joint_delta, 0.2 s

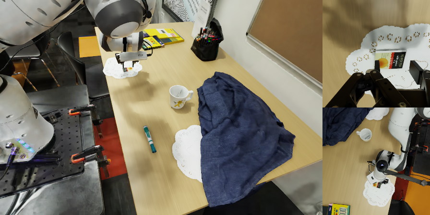R joints -12 61 48 -113 -67 153 -9, 437 430 49, -1 30 -96, -100 5 2, 54. Camera 252 -468 650, 30 62 -72, 93 -36 8

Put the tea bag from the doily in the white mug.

R522519494528492503492501
